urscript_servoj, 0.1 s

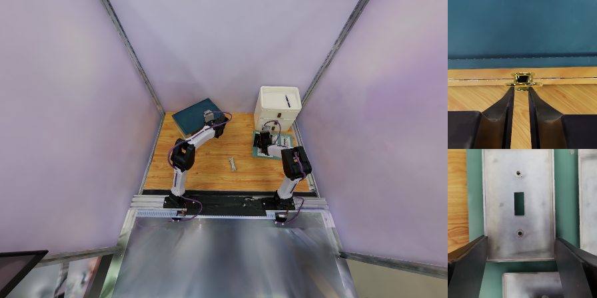R joints 13 104 51 12 15 13, 438 -244 33, 77 -9 -63, -12 -99 0, 69. L joints -31 121 100 -37 -53 -49, 483 152 135, 69 51 -51, 58 -81 -3, 12. Camera -158 25 954, 50 1 -86, 2 -100 0
servoj([0.2239, 1.8176, 0.8980, 0.2086, 0.2626, 0.2312]) # right
rq_move(48) # right
servoj([-0.5475, 2.1075, 1.7535, -0.6489, -0.9205, -0.8635]) # left
rq_move(218) # left

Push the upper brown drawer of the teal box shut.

rq_move(88) # right
servoj([-0.5472, 2.1064, 1.7540, -0.6418, -0.9299, -0.8674]) # left
rq_move(219) # left
